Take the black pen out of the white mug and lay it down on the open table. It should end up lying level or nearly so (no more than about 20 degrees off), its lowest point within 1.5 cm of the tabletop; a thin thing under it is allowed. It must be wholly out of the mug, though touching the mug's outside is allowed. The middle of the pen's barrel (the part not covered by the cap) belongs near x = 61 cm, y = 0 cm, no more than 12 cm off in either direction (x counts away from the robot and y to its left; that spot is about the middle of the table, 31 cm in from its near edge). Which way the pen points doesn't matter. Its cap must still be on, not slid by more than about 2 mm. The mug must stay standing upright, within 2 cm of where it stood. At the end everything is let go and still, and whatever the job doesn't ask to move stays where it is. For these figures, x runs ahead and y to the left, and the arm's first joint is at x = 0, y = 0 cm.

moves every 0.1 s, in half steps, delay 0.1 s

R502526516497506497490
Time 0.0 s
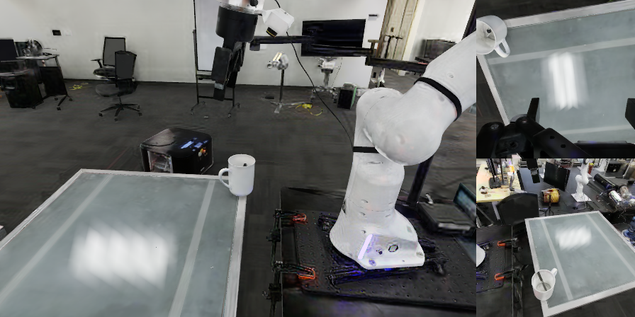C528 R496545402484598508477504403087e627484387

R504550533496510495490
R506556536494512496493
R503566546491520493491
R505570550489526489491
R502566547489526489492
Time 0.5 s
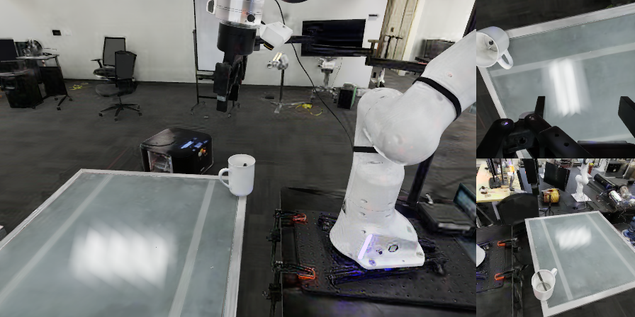C528 R498555409489599505469501405068e624482387

R500570549487530488491
R500574549484532487491
R499568546485532489493
R500570548485532489491
R500572549484534487491
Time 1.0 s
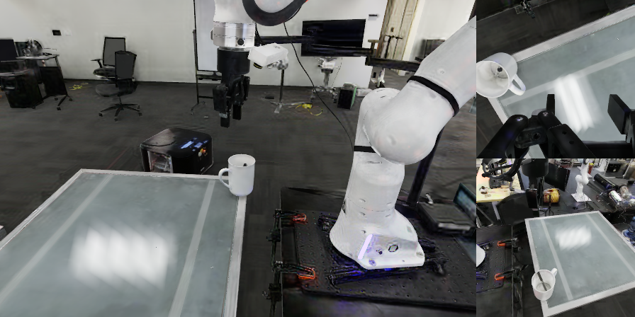C528 R500567417498600499455498411057e616479388

R499566546485532489493
R499568550484534487478
R498570555484534487478
R497562551486532486481
R495560558486534486491
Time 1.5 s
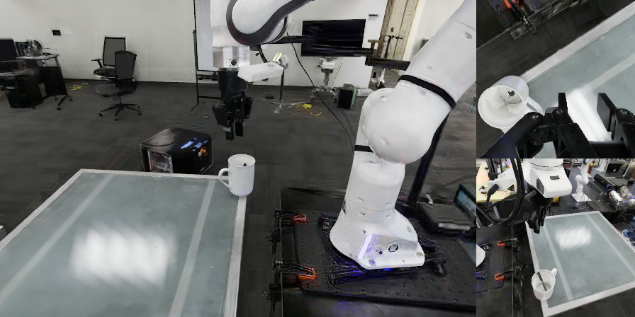C528 R502580426506599489438495421033e604475391

R494562561486534486500
R493556557486532486500
R493558563486534486500
R493558568485534484500
R492554566488532486500
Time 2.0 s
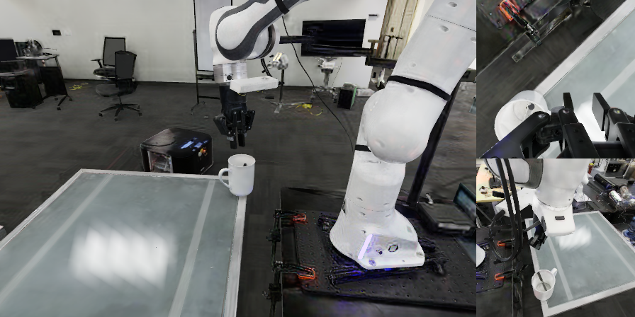C528 R505592436512597478424495435027e590473397

R494552571487534484500
R495550573485534484500
R497546572485532484500
R499534567488526486500
R498524559489518489500
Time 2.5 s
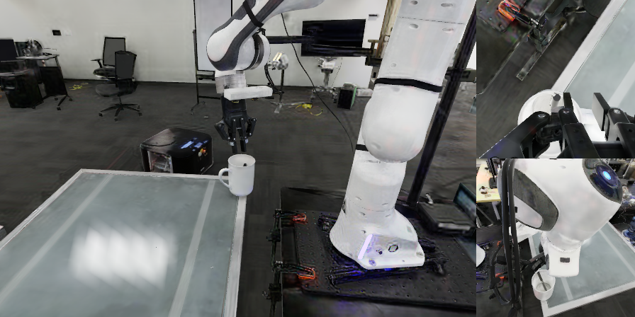C528 R506603450515593468412498453027e574474405

R495514547493514492500
R496506538491510495500
R496502532492508497500
R498500527492506497500
R496500523495504498500
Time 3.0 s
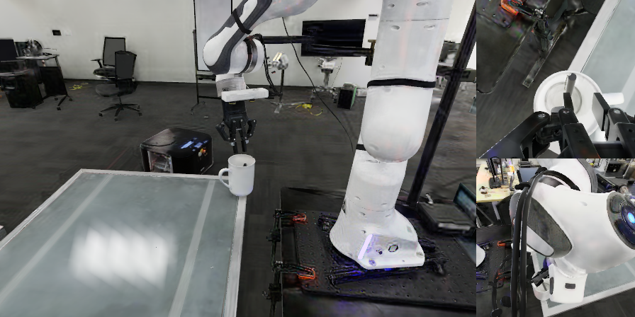C528 R506606457516592464408500460027e566476410

R498500522495504498500
R497500520493502499500
R499498520493504499500
R499498513494502500500
R497496510
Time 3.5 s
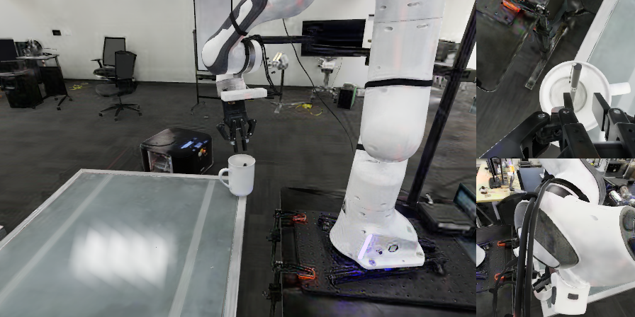C528 R507607460517591463408502462027e563478412

R497494503
R496494501
R496492501
R496492501
R499494503
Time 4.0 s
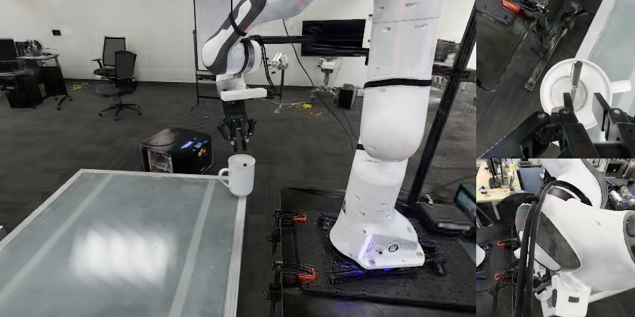C528 R507607461517591462407501462027e562478413

R499498503
hold
hold
hold
hold
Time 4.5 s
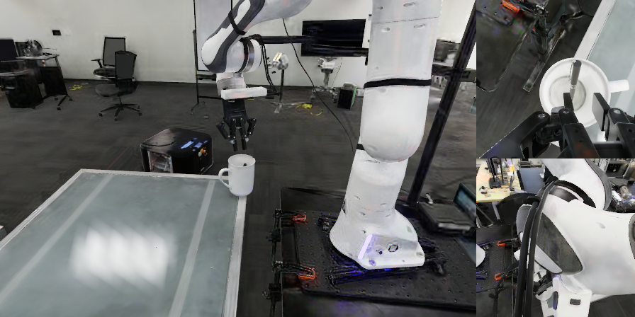C528 R506606461516590461408500462027e562478413

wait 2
R500516489
R501534480500502500500
R504550473
R506560472
R504558473
R500542478
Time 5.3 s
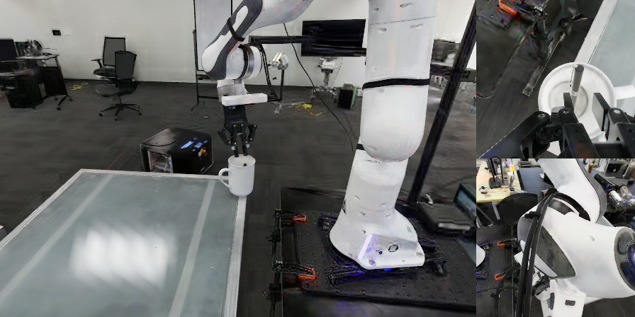C528 R508613458517590459407500463027e560479414

R501534482
R500528485505500502500
R500526485505500502500
R502526484505500502500
R500526485
